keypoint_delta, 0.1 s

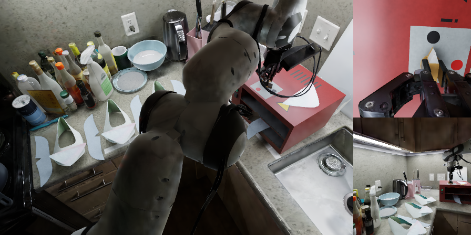R 280 643 648, 0 100 0, -85 0 -53, 16. Camera 862, -8 79 61, 99 10 0

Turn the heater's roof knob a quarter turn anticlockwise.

R500500500525500516475500484
